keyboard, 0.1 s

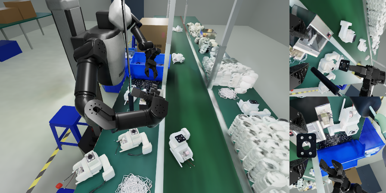R 44 563 768, -5 41 91, 33 -85 40, 53. L 56 585 981, 3 39 -92, -87 -45 -22, 53. Camera 819, 0 62 78, 100 0 0

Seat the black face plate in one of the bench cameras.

R> a1 f2 s5 k1 l1 x7 L> a1 f3 w5 i2
